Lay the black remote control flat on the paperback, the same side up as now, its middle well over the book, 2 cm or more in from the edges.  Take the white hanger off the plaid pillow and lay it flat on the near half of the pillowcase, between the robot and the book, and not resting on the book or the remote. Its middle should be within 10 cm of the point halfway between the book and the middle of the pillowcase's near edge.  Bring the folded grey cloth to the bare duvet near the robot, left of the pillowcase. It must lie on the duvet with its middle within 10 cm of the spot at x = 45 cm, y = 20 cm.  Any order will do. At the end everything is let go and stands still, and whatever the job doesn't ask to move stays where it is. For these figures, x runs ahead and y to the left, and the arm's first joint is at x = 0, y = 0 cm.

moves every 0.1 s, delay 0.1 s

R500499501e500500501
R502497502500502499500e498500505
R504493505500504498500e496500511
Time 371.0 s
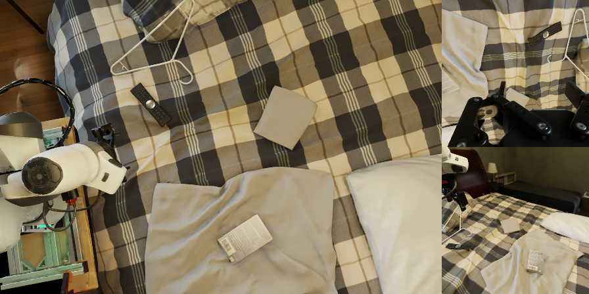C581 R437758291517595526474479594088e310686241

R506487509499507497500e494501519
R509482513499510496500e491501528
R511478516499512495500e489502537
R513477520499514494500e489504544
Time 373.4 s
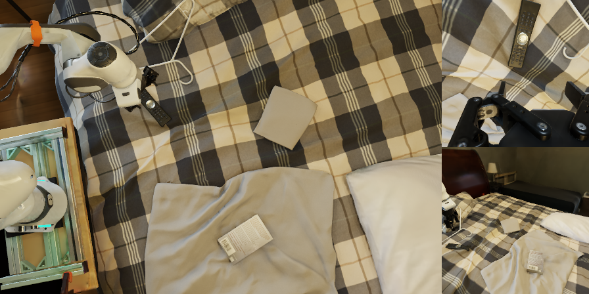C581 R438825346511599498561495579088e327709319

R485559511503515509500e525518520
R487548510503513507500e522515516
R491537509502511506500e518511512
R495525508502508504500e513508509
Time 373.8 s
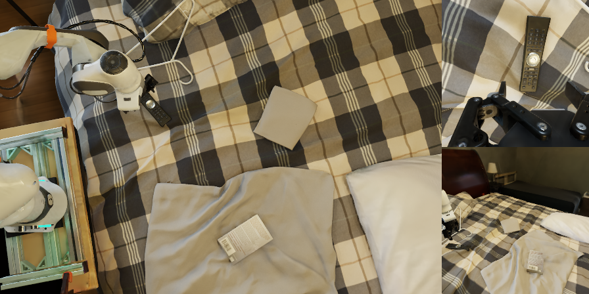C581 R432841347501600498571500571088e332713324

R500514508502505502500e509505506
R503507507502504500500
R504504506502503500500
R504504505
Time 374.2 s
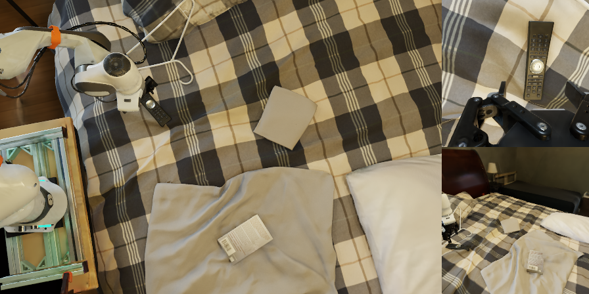C581 R431843348499600499573501569088e334714325

R504504504
R504504504
R504503503
R503502502
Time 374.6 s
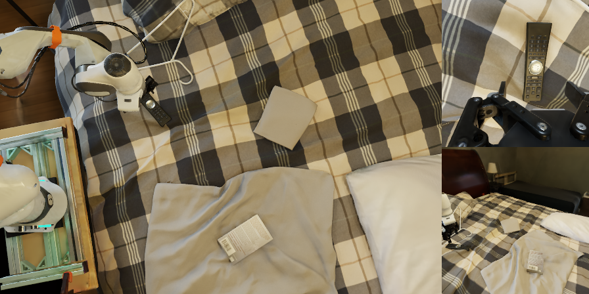C581 R431844349499600500574501568088e334714326

R502501502
hold
hold
hold
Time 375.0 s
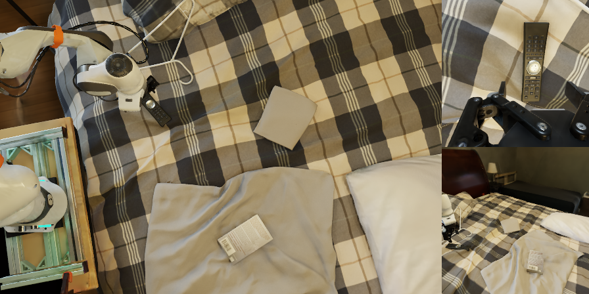C581 R432844349499600500574500567088e335714326

hold
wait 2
R502510500500500500487
R503520501500500500487
R506533502499500500490
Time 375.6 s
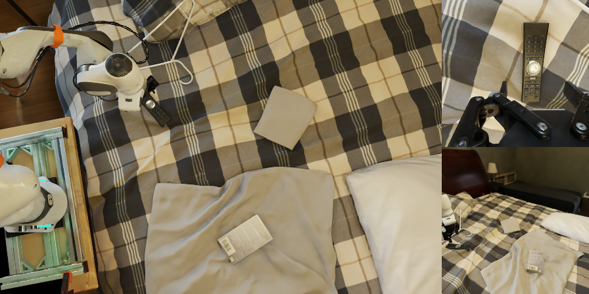C581 R431846350499600501575500566076e336716327

R509541502
R511545503
R512546503
R511543503
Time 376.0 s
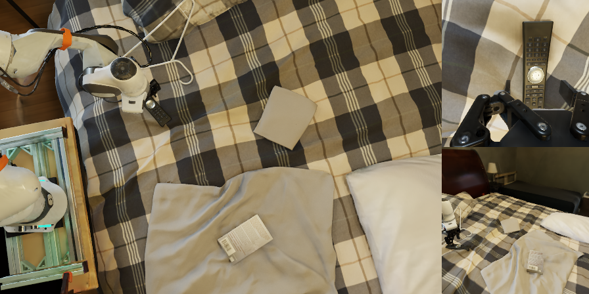C581 R432858350499600499576501565075e339723331

R509539502500497499500
R507531502501497499500
R505525503501497499500
R504514503501496500500
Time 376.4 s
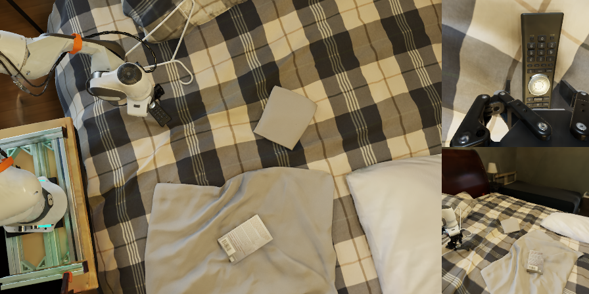C581 R434869350500600499577501564075e342731334

R504506504501496500500
R504500504501496500500
R503498504502497500500
R502497503502497500460
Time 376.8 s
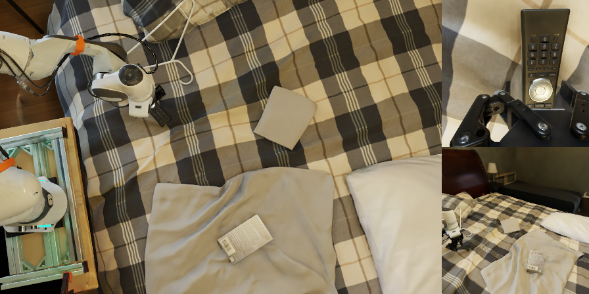C581 R434872350500600498576501565075e343734335

R502497502501497500460
R502497502501497501460
R501498502501498501460
R498500500500499501460
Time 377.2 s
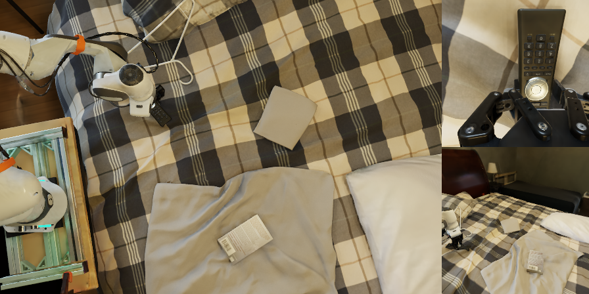C581 R435871351501600499575500566048e343734335

R495497499500499501460
R495497500500499501460
R495497500500499501460
R495497500
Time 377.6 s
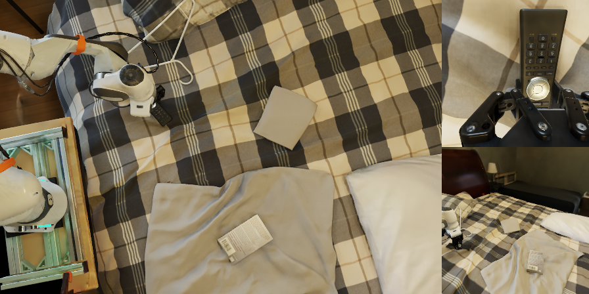C581 R435871351501600499575500566048e343733335

R495497500
R495497500
R495497500
R495488500
R495479500
R496469499
R496460497
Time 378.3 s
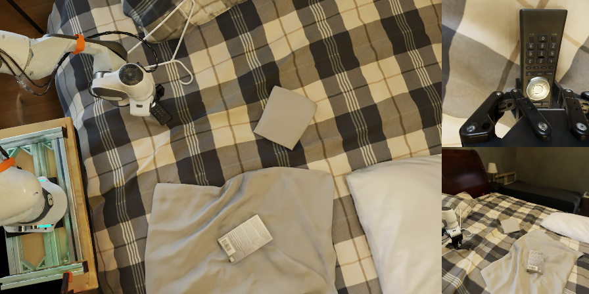C581 R435868352501600500574499567048e342731334

R496457496
R494456495
R494467495499503502490
R493479495499503502490
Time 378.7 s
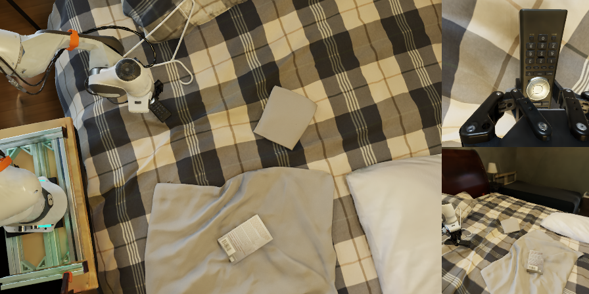C581 R436858352501600501573499569048e340726332

R494489495499503502490
R495494494498503502490
R497495494498503501490
R497495495498503501490
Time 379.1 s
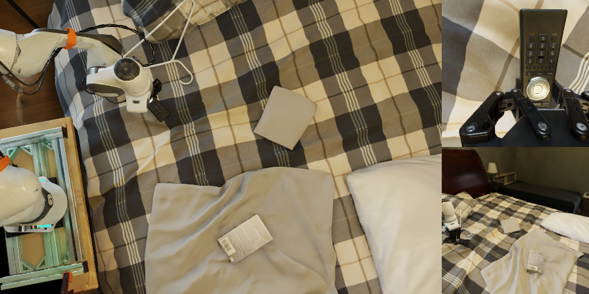C581 R435856351500600501573499568048e340723331

R498495497
R498495499
R499497500
hold
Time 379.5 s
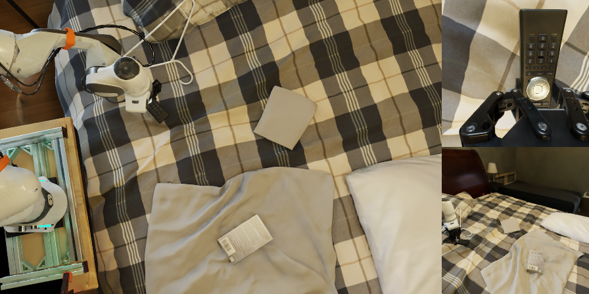C581 R434855351500600500575501567048e339722331

hold
hold
hold
R508499491500496500490
R514498482500494500490
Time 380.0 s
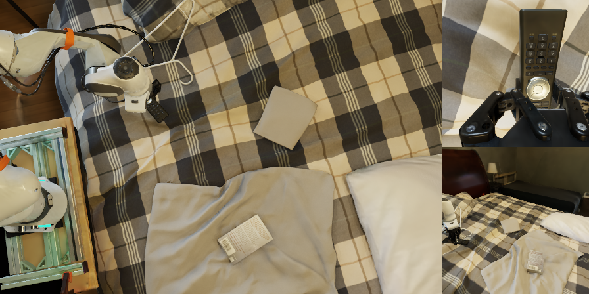C581 R434855350500600499575501566048e339722331

R522497471500490500490
R528497464501487500490
R532498461501486501490
R533498461502485501490
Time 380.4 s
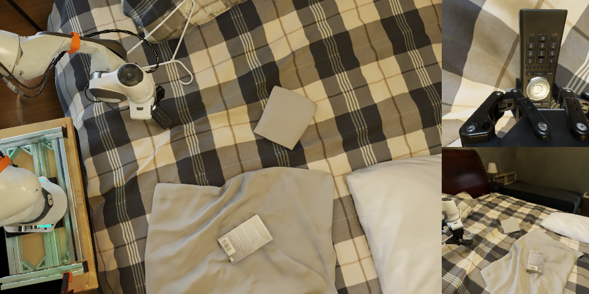C581 R441853341500600497569502573048e343722331

R532497463502485501490
R531497465503485501490
R530497466503485501490
R530497466503484500490
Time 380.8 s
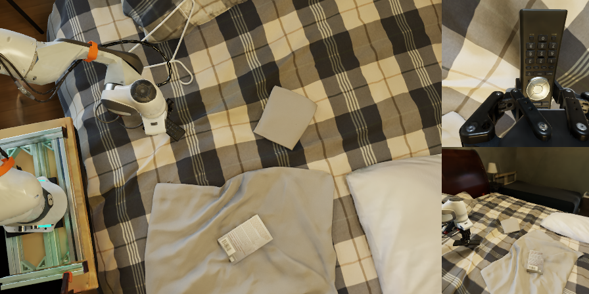C581 R450852328500600497559503581048e351721332

R530497466503484500490
R530497466503485500490
R531498466503485500490
R532498466503485500490
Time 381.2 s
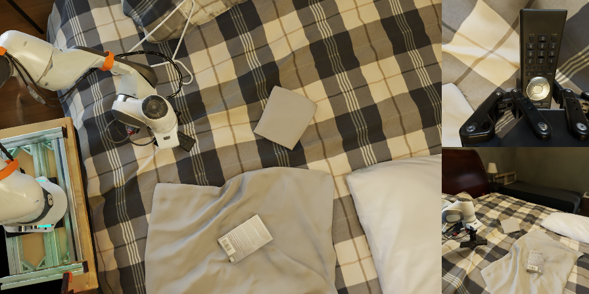C581 R458851317499600497548503588048e360721332

R533499466503484500490
R534499466503484500490
R536500467502484499490
R537501466502484499490
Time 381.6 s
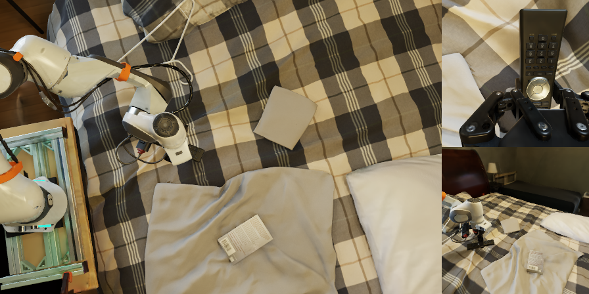C581 R466849305499600498536502593048e369721331

R537502465501484499490
R538503464501484499490
R538504463500484499490
R539505461499483499490
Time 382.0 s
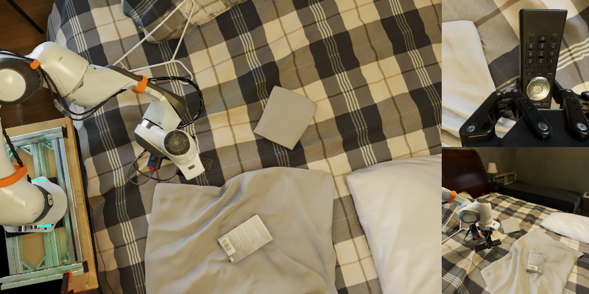C581 R474848295500600501524500597048e379721328

R539506460499483500490
R539507459498483500490
R539508458498483500490
R539508458498483499490
